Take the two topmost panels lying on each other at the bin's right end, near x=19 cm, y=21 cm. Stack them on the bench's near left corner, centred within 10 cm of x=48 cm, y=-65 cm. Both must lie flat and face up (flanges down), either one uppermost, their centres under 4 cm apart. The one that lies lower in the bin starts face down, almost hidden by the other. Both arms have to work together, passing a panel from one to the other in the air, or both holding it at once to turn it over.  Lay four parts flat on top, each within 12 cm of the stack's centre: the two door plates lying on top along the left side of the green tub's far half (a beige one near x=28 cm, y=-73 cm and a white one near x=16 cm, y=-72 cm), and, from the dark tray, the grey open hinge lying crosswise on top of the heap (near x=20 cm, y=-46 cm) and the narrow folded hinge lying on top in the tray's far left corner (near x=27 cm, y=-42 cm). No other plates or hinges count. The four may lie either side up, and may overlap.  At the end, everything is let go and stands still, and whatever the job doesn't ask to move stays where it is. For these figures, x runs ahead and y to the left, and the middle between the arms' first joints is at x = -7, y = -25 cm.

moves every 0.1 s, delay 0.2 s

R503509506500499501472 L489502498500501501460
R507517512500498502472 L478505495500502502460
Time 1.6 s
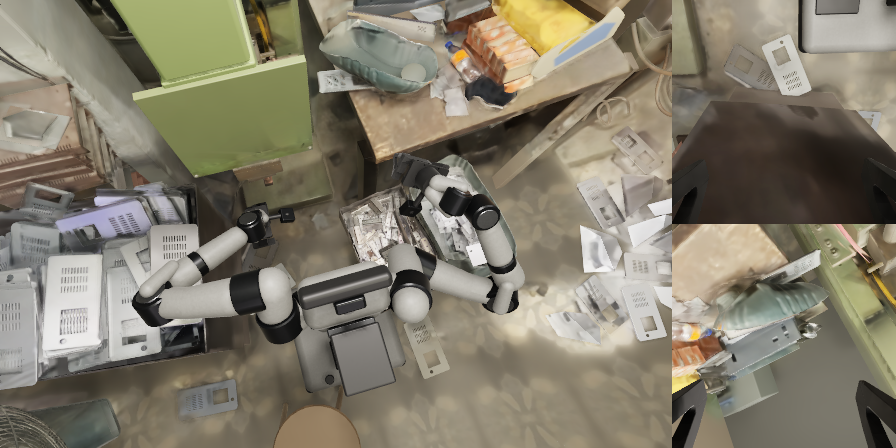C574 R552738357477563574409460506089e609764273 L447814330502600496525496403089e406726267

R506528513499495506484 L464503493499504505460
R502533511499492509500e490525493 L459500492498505507465
R502532509498492508500e490525496 L464497494498505507481e505479488
R499523507499492509500 L465493496499506507494e506479489
R497521506499491510500 L464488499500507508500
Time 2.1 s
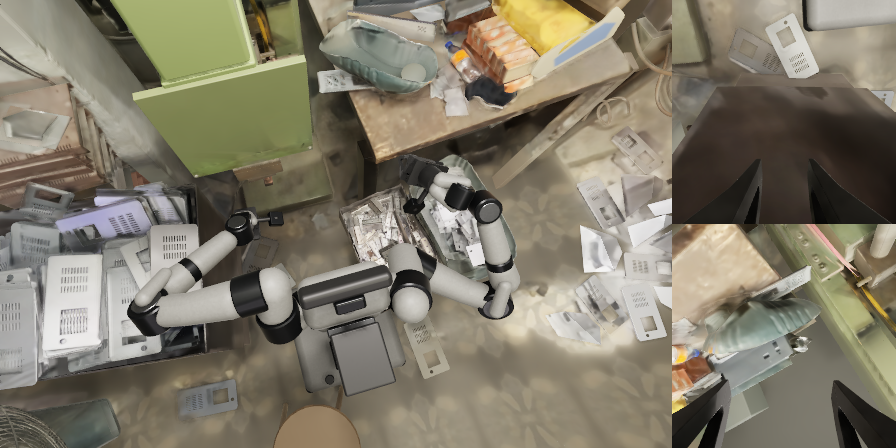C574 R553750362465562570412452499060e607770271 L435815329495600496517497402023e407721262

R499525506498492509500 L464485501501507508500
R499523506497492509500 L464486497500506508500
R496524505495491510500e494514506 L465484495499507509500
R496522504496492509500e494514508 L467484497499506508500
R495518504497492509500 L468482497499506508500
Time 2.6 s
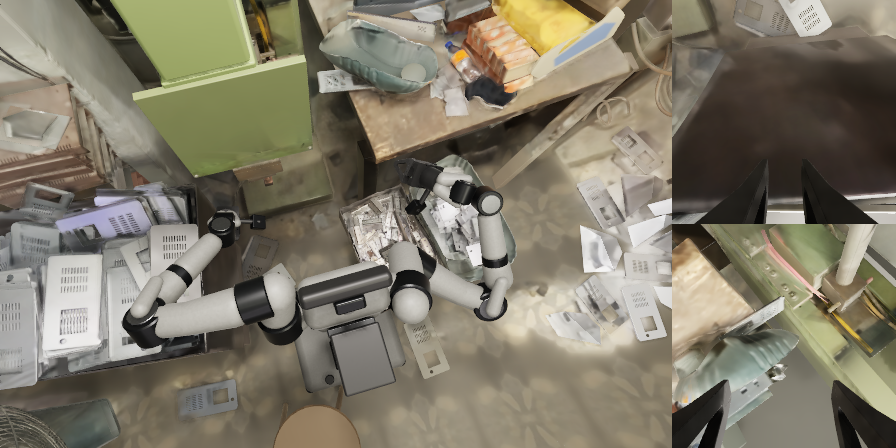C574 R550765364443559557423438487060e605776271 L418808329480598499502500400019e409713255

R494520503495492509500 L468479498500507508500
R494521503494492508500 L469478499501506508500
R493519502494492507500 L469476499501506508500
R491520502494491507500 L470474500500507508500
R491519501494492507500e498504514 L471474500501506508500
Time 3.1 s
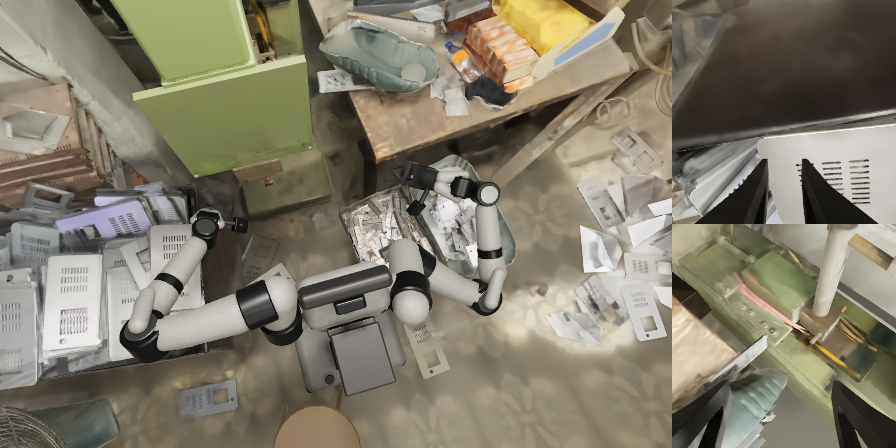C574 R547776365427553543435426483060e603780275 L404798329468595504489500401019e412707248

R491518501493492506500 L472473500501505508500
R489518501493492507500 L473472499501506507500
R490518501493492506500 L474472500502505507500
R488517499492492505500 L474471500502504506500
R487516499491492504500 L476471500501505505500
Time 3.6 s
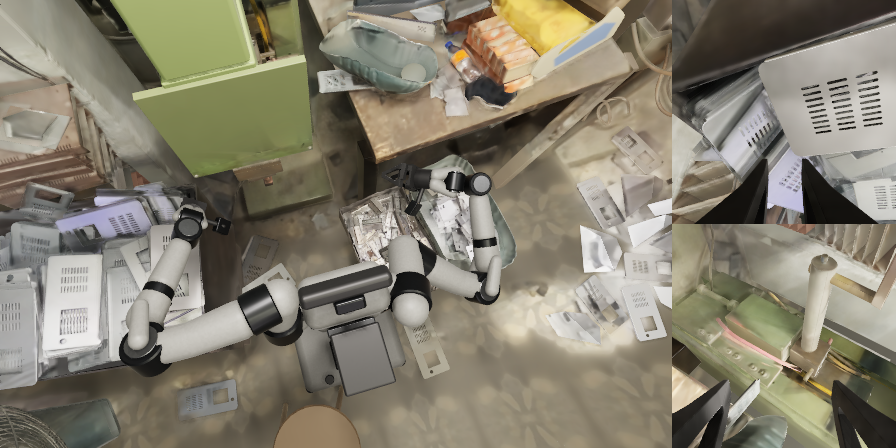C574 R542787365416548524448416485060e604781282 L392785331457590510478500403019e414703242

R487516498492492504500 L477469502502504505500
R484519497490491505500 L486482500502502503500
R479521495487489505500e505484529 L494495500
R476522493486489504500e505479533
R477518495486490502500 L498501499
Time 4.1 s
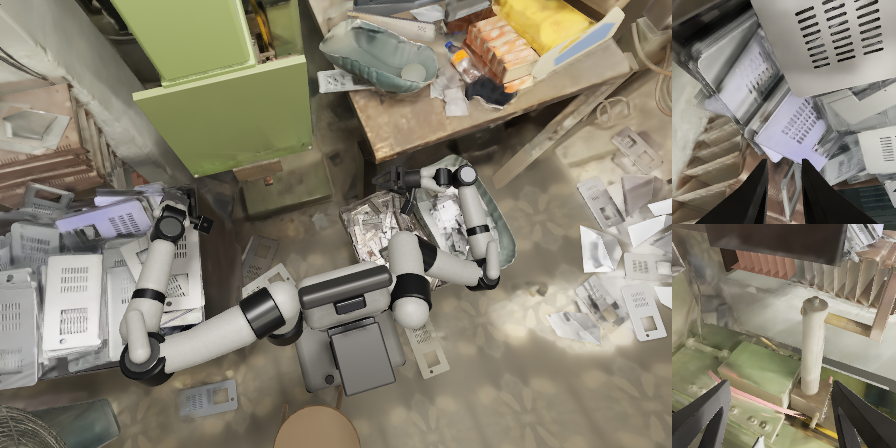C574 R534796362410543503457410493060e604779290 L384775331452587514472500404019e416701239

R486509500492494501500
R485507499493495500500
R477509495489493501500
R479510493490494500500
R480506496492496499500
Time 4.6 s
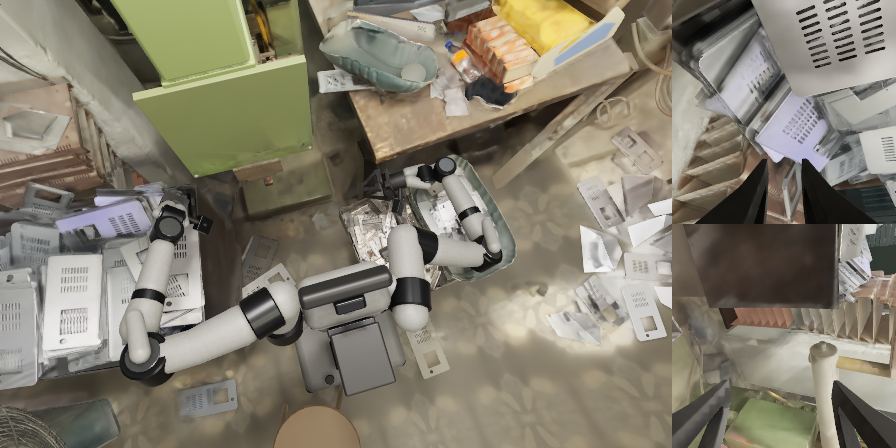C574 R522806357410537477460409510060e603772304 L384775331452587514472500404019e416701239

R474505494489495499500
R477508492489495499500
R476506494491497498500
R472504492489496497500
R472505489489496498500
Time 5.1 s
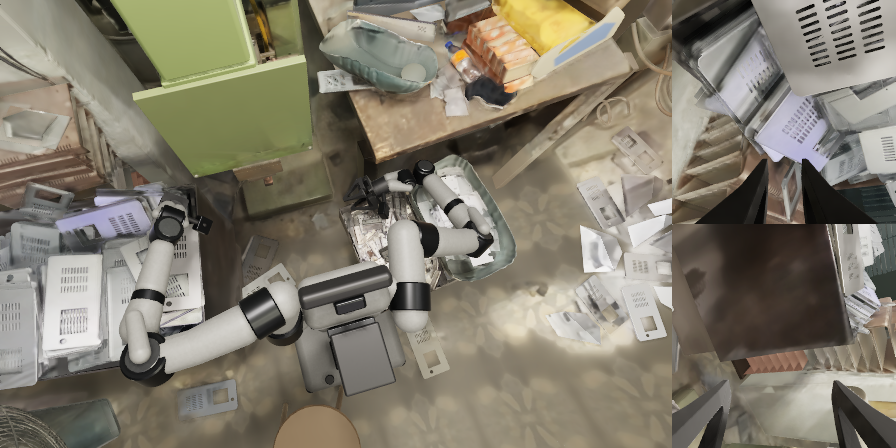C574 R512811352413533463457413523060e598771313 L384775331452587514472500404019e416701239

R472504490490498497500
R470503490489498496500
R470503486489497496500
R469502486490498495500
R469500485489499495500
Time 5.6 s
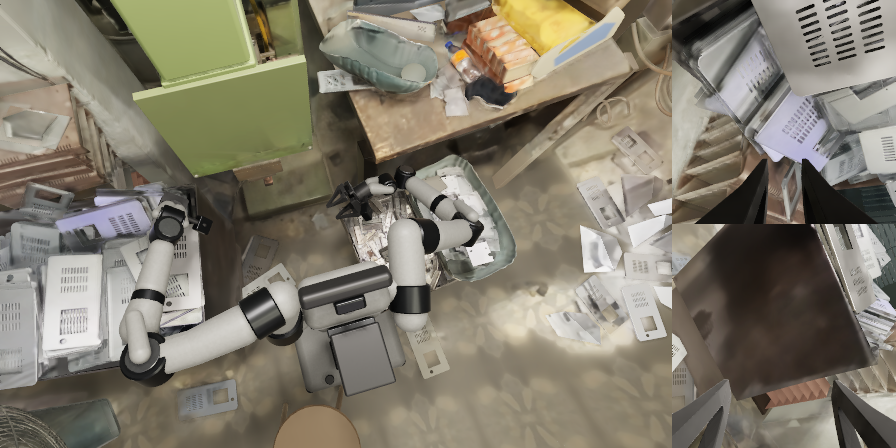C574 R499814345417528452452421537060e592770319 L384775331452587514472500404019e416701239

R467500483489499495500
R467499481489500495500
R466496480490500494500
R467496479490500494500
R478496487493500497500e494509498
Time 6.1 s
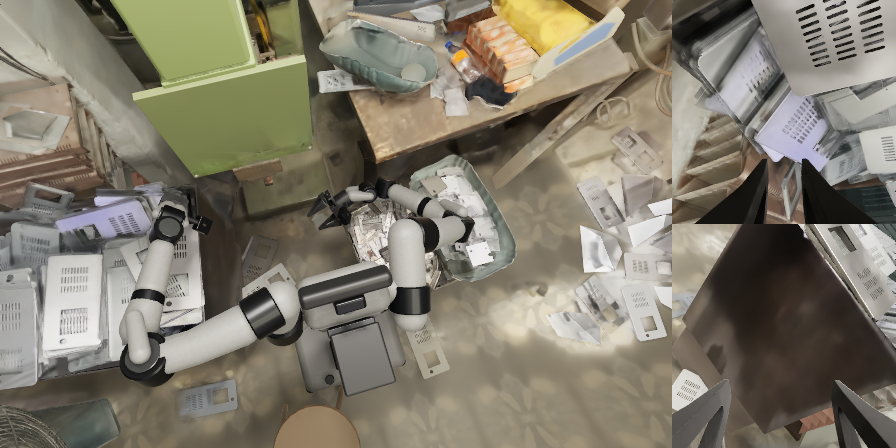C574 R484815337419525447445435553060e587772322 L384775331452587514472500404019e416701239

R478496486493500496500e495510496
R473497482491502494500
R468494477490502494500
R477495482493501497500
R477495486494503497500
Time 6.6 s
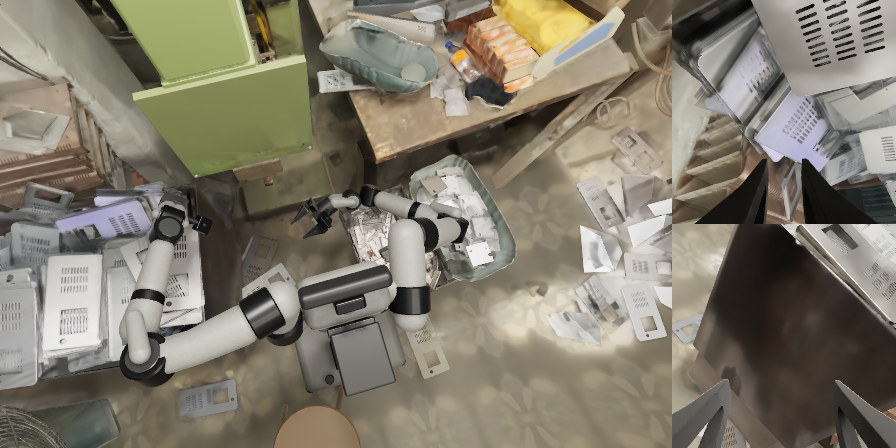C574 R470814328421525444440452563060e584775321 L384775331452587514472500404019e416701239

R472495483493505494500
R468491475491504494500
R477491485494502497500e491511496
R478492487495503497500e491512495
R474494482494505494500
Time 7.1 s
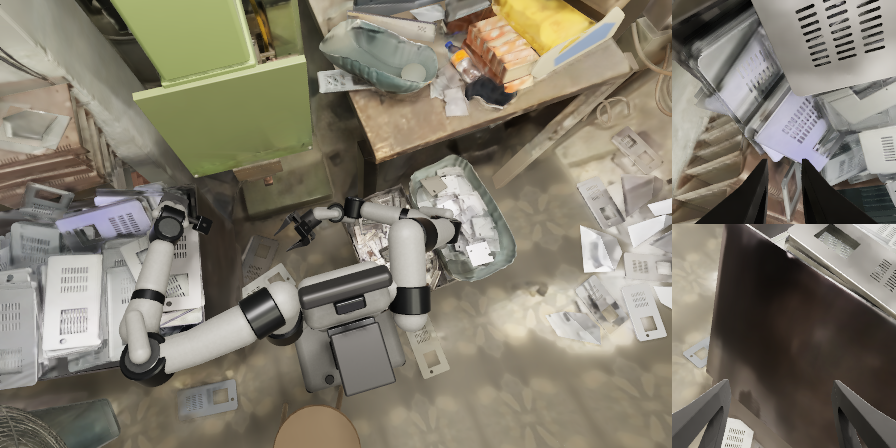C574 R459812320420525445440464571060e580778321 L384775331452587514472500404019e416701239

R468490475493505494500
R477491482495503497500
R478492486496504496500
R474493482495507493500
R469488474494506494500e476517493
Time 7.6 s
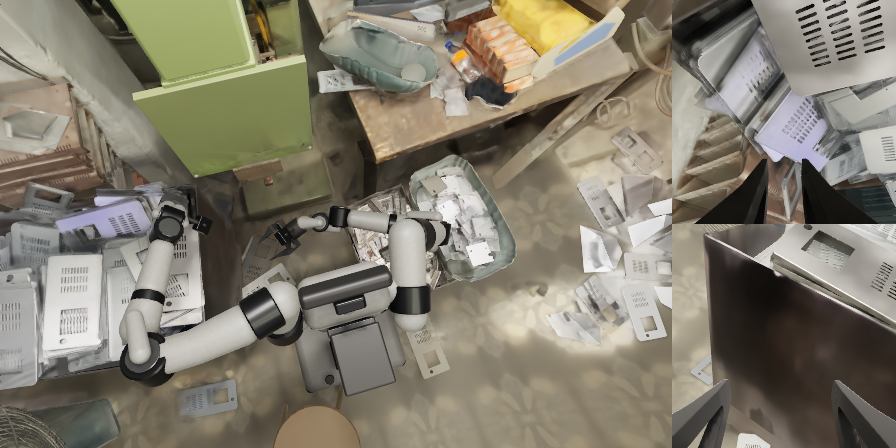C574 R447810313419528449443477579060e574782320 L384775331452587514472500404019e416701239

R477487483496504498500e482514494
R478491484496505497500
R475493481496507493500
R469486474495507494500
R478485482497504498500
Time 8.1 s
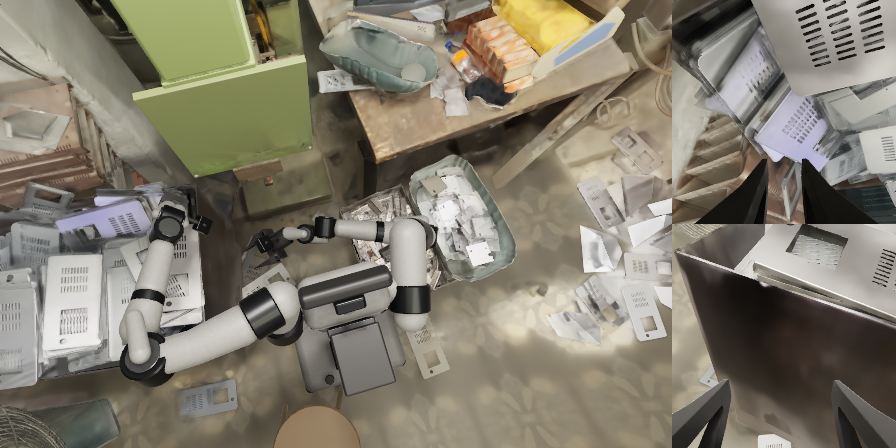C574 R436808305417534456450490586060e566787319 L384775331452587514472500404019e416701239

R479488483497505496500
R476492481497508493500
R469484472496508494500
R479489482498505496500
R479490484499506496500
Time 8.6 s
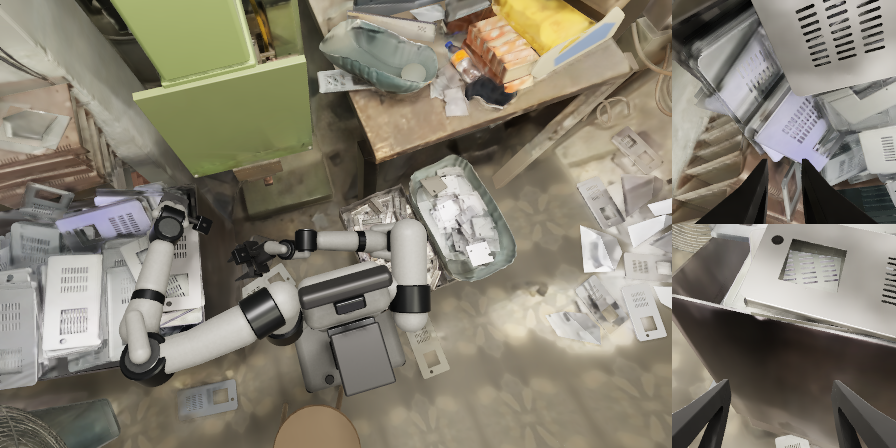C574 R424803296416540464460499592060e551792315 L384775331452587514472500404019e416701239

R477493481499508493500e460509477
R471487472498508493500
R478485483499506497500
R481488487500505497500
R483494487501505495500
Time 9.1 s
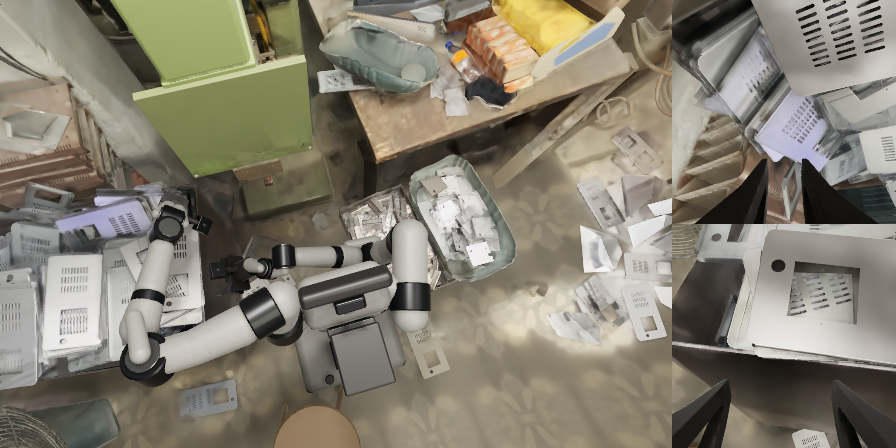C574 R413798286417548472471506596060e532796306 L384775331452587514472500404019e416701239

R483492483501504496500
R485489489501504498500
R489493492501504497500
R492496492501503497500
R493496494
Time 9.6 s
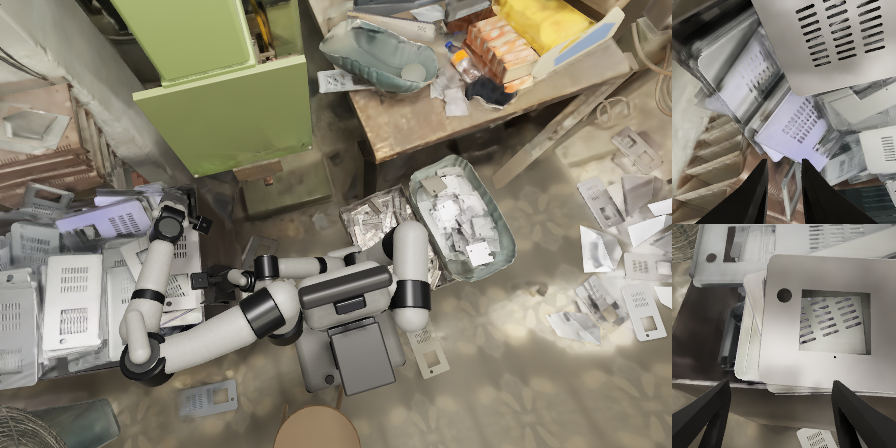C574 R405796279419554479479506598060e520795299 L384775331452587514472500404019e416701239

R495497498
R496501499
R496502499
R496503499
R495501499
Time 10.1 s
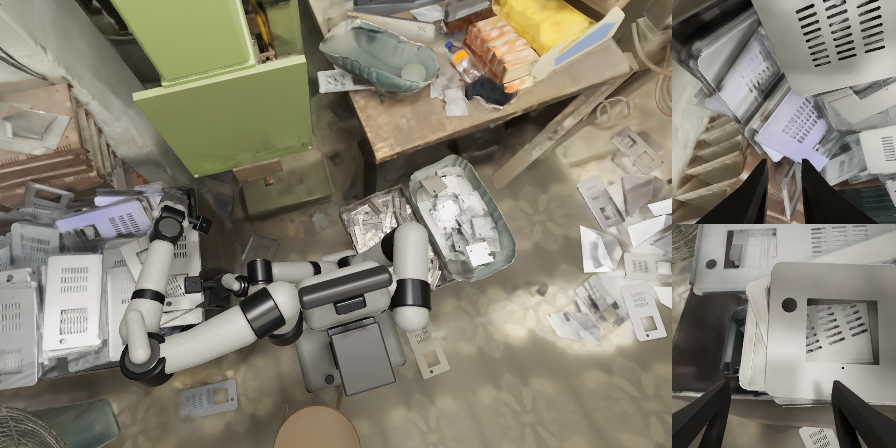C574 R403796278419556480480507598060e516794296 L384775331452587514472500404019e416701239

R495501499
R495500498
R496499499
R498498499
R499498500
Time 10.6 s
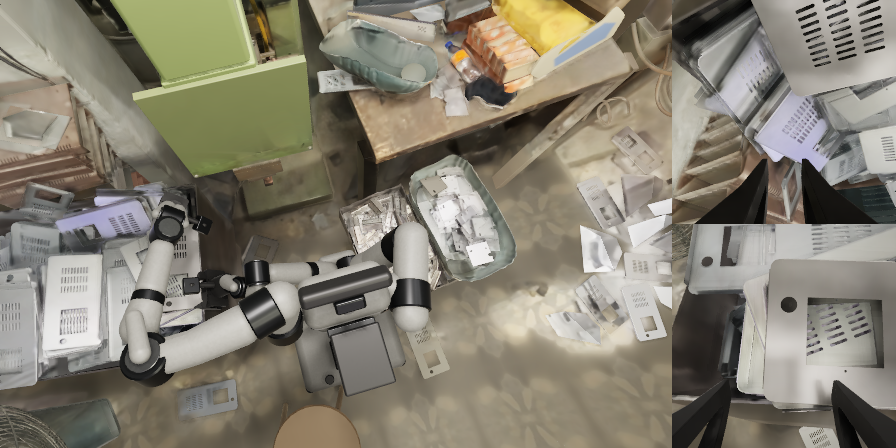C574 R401797277419556480480507598060e515794296 L384775331452587514472500404019e416701239

hold
hold
hold
hold
hold
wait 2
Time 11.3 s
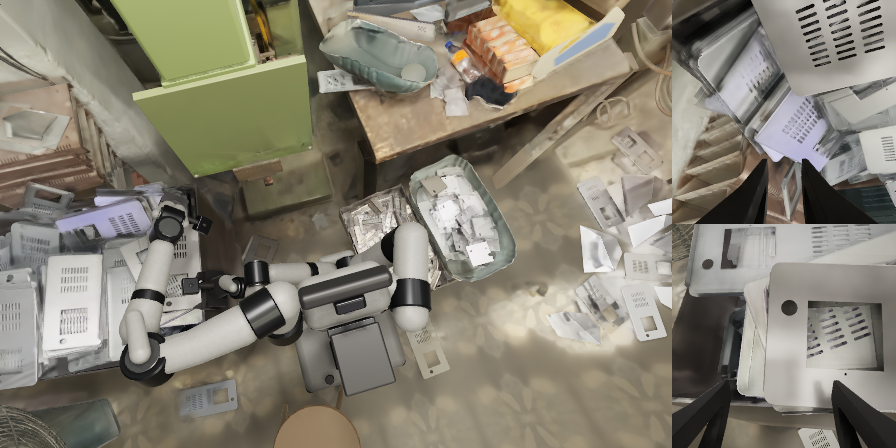C574 R401796277419555480480506598060e515794295 L384775331452587514472500404019e416701239

hold
R489509498
R478518496
R476521495499500500500
R479514495
R482509495
R486508495
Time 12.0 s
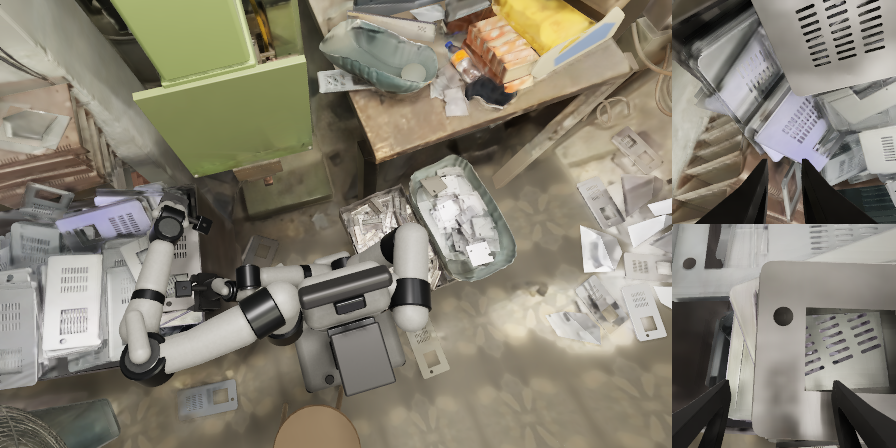C574 R392804276419555482482506598060e511792294 L384775331452587514472500404019e416701239

R490505496
R492504496
R492503496
R493504496
R494504496
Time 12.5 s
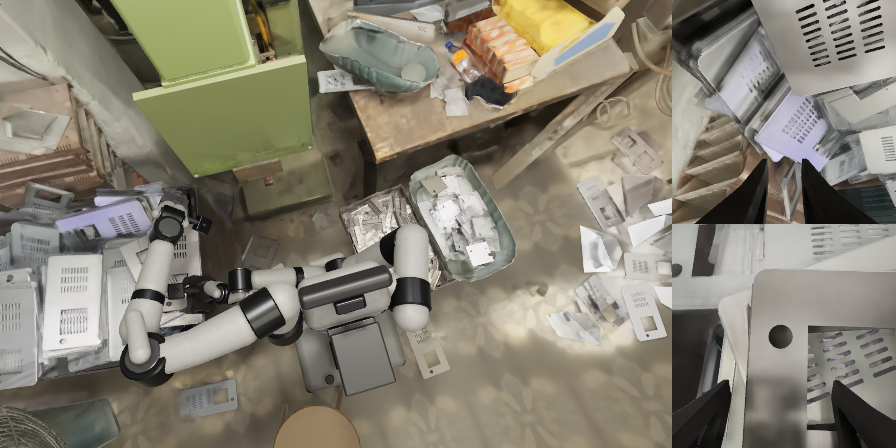C574 R387807275419555482482506598060e507790293 L384775331452587514472500404019e416701239

R495503497
R495502497
R495502497
R497501497
R499500498
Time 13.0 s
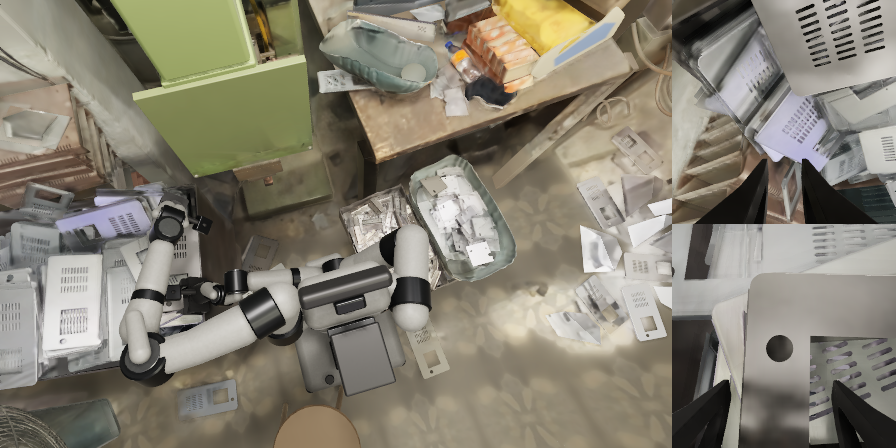C574 R384809275419555482482506598060e506789292 L384775331452587514472500404019e416701239

R500499498
R500499498
R500499498
R500500498
hold
hold
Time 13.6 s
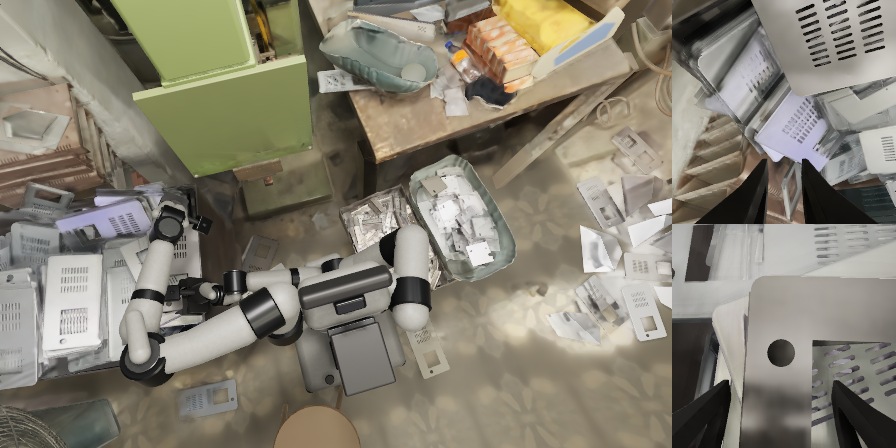C574 R384809274419555481481506598060e505788292 L384775331452587514472500404019e416701239

hold
R500500500500500501460
R500500500500500501460
R500501500500500500460
R500501500500500500461
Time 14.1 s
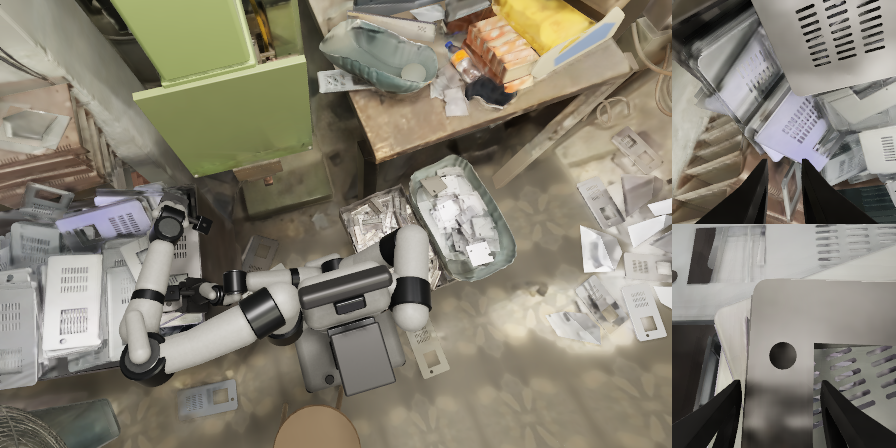C574 R383809274418554481481506598043e505788292 L384775331452587514472500404019e416701239

R500500500500500500461
R500500500500500500461
R502493501
R504488502
R507477503
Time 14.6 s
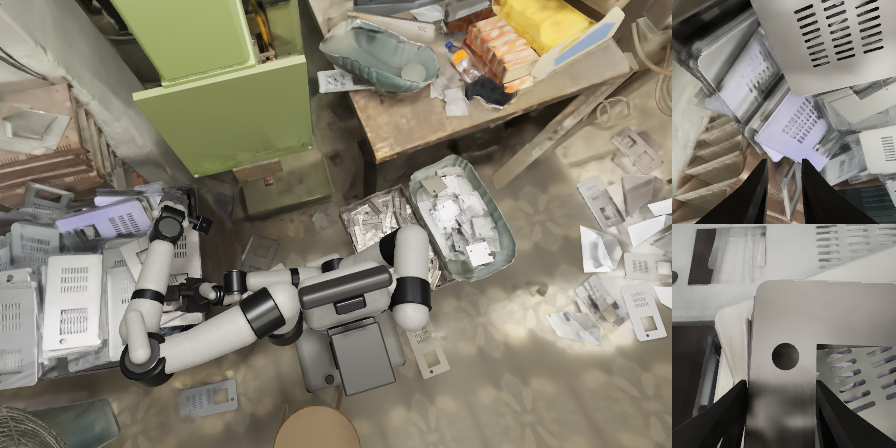C574 R383809274418554481481506598039e505788292 L384775331452587514472500404019e416701239

R508471505
R504478504
R501490502
R500498501
R500498501
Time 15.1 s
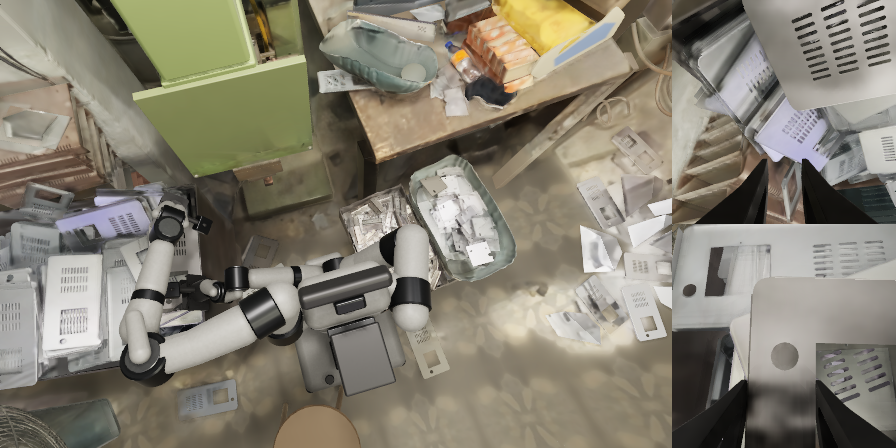C574 R386801275419554480481507598039e506789293 L384775331452587514472500404019e416701239

R500497501
R500497501
R500497501
R499497501
R499498500
hold
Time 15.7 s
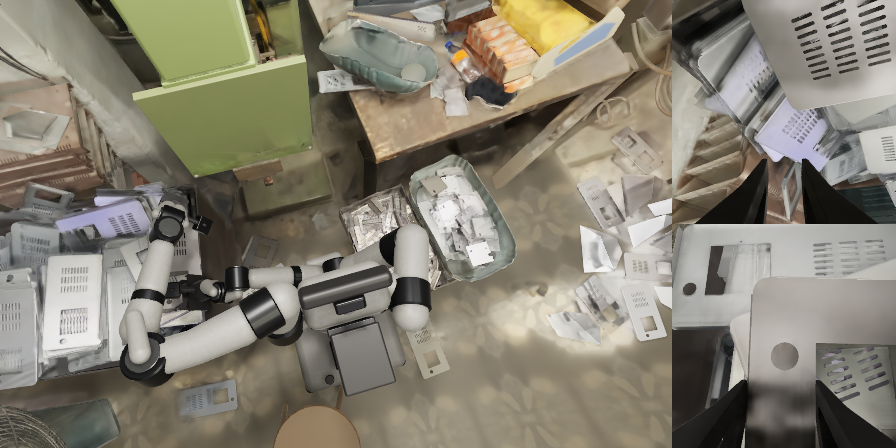C574 R387801275419554480481507598039e506788293 L384775331452587514472500404019e416701239

hold
hold
hold
hold
hold
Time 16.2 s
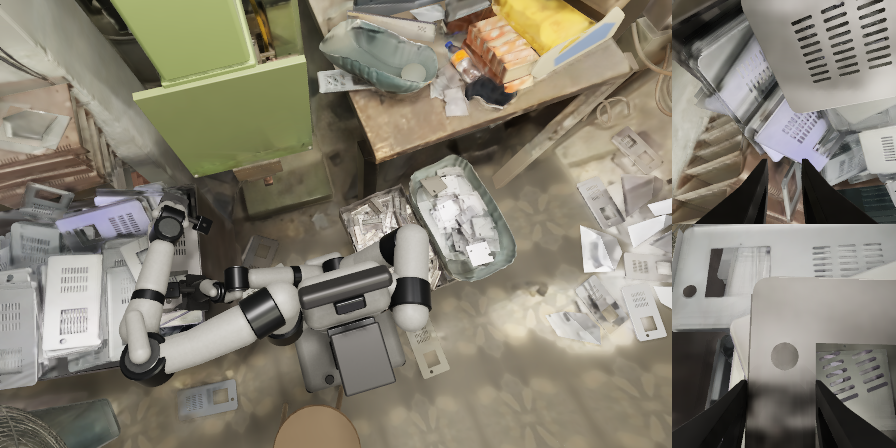C574 R386800275418554480481506598039e506789293 L384775331452587514472500404019e416701239

hold
R514505503503499502490
R528510506506498504490
R529515506506498503490
R529521507507498502490
R530517510508498504490
R533514511509498506490
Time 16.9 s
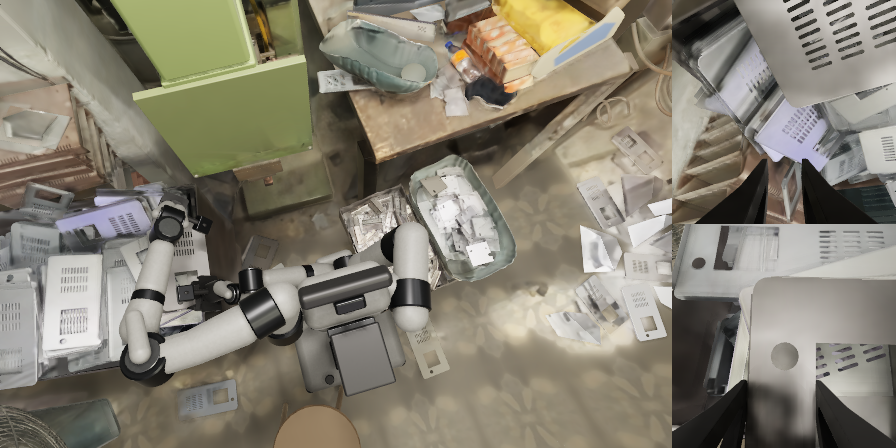C574 R395804275417552481478499597039e515793296 L384775331452587514472500404019e416701239

R523514507506499503490
R524515509505500501490
R528511509506499503490
R534511512507499504490
R524513508505499501490
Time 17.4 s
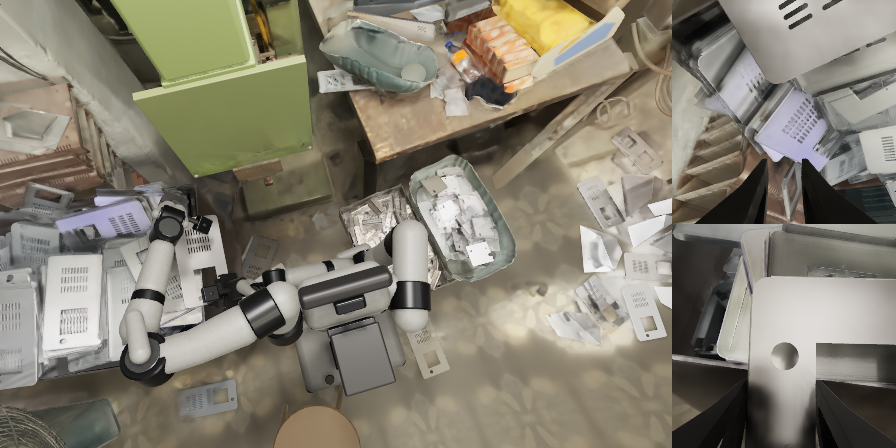C574 R408809279414548485476487596039e530797302 L384775331452587514472500404019e416701239

R524512509505500501490
R527506511505500503490
R534510515506500503490
R525513511504500500490
R524509512503500500490
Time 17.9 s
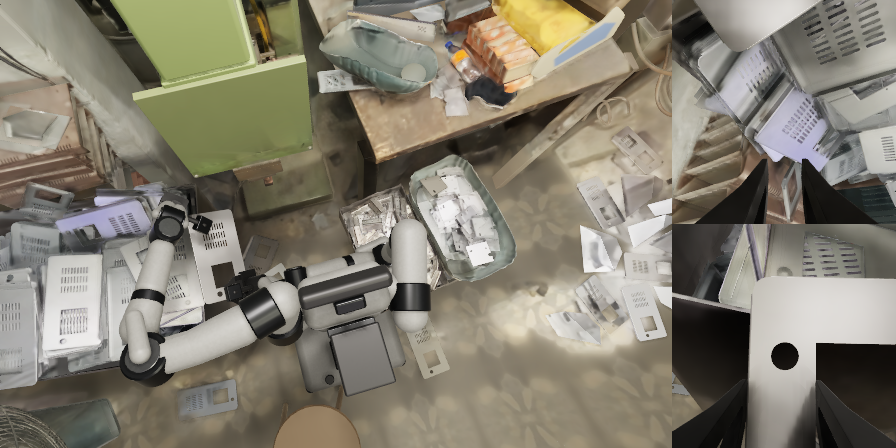C574 R421813283412546488476478595039e545797307 L384775331452587514472500404019e416701239

R527503514503501502490
R534506518505501502490e539491505
R524510513504501500490e528494501
R523507512502501499490
R526503515
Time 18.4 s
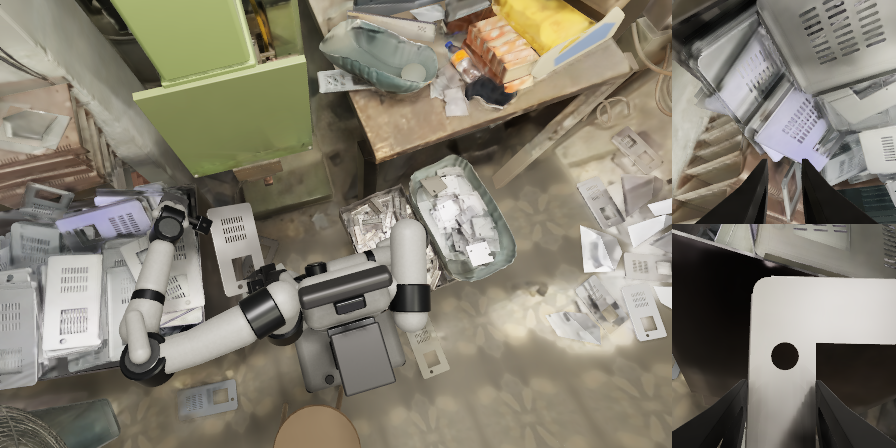C574 R437819289412546492477472593039e561792311 L384775331452587514472500404019e416701239

R534505521503502500490
R524508518503502499490
R522504520502503500490e524490499
R524500523502504501490e528487498
R533505526502504499490
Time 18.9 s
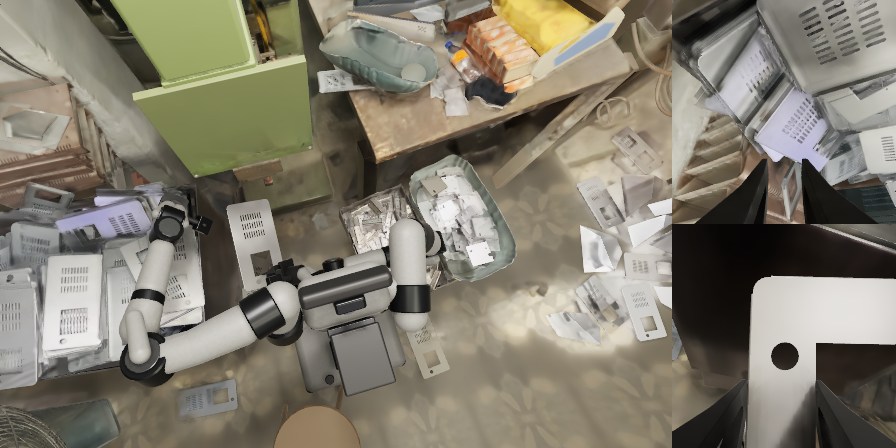C574 R447820293412546494478471593039e573787312 L384775331452587514472500404019e416701239

R523507514501502498490
R521502520501504499490
R523498525501505500490
R532502530502505498490
R523503521502503498490
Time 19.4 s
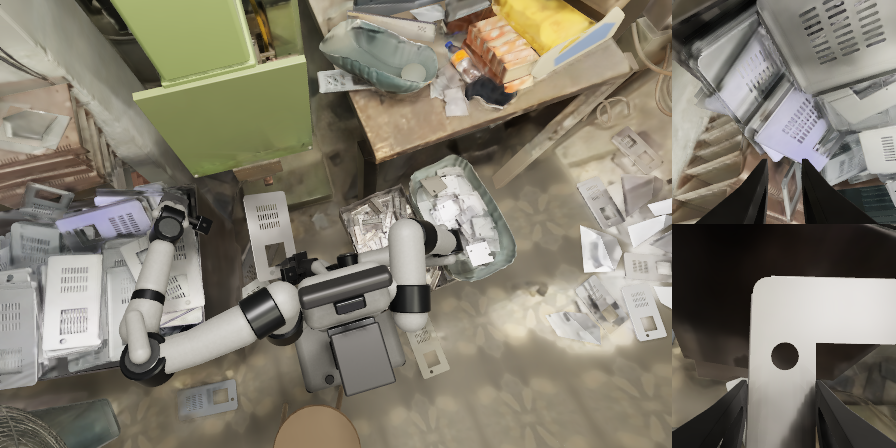C574 R458821300412547499483471594039e584781311 L384775331452587514472500404019e416701239

R520499521501504499490
R523497525500506500490
R530499532501507498490
R522502522502504498490
R519498522501504499490 L502501498498502500500
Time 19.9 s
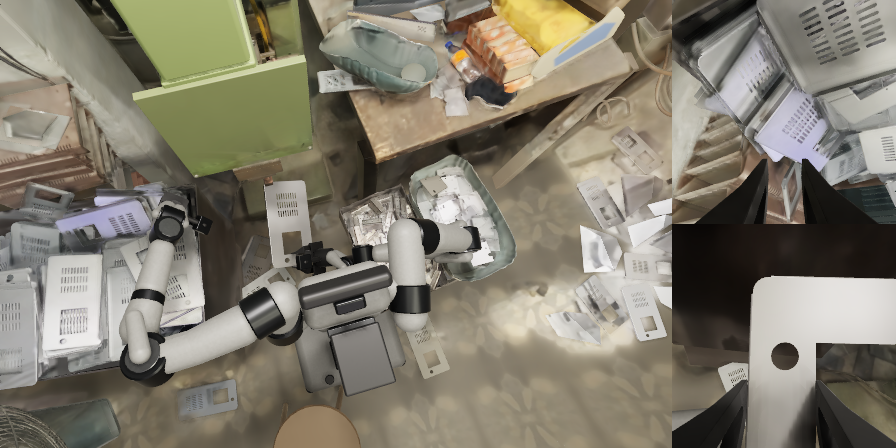C574 R471823310413549505490472596039e593772311 L384775331452587514472500404019e416701239

R521496526500506499490 L503503497497504499500
R529498534501508497490 L503504496496505499500
R520499522501505498490 L501502497498503500500
R518497522501505498490 L502503496497505500500
R520495527500506499490e508475504 L505506494495508499500
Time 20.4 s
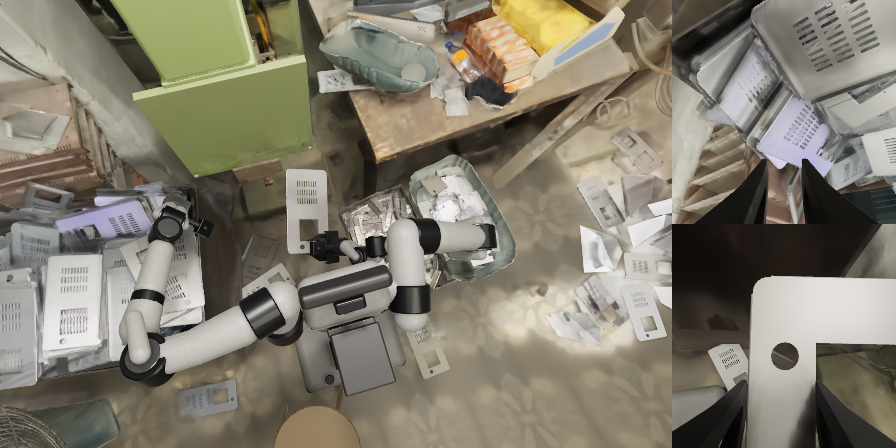C574 R483824321417554513498474597039e600761311 L385776330454588513467497406019e416701238

R527495536500508498490e509470504 L507508494493509498500
R520497526501505498490 L503505496496506499500
R520499524501506497490 L503505496496506499500
R521497529500508497490 L506506495494509498500
R526495537500509497490 L507508494493510498500
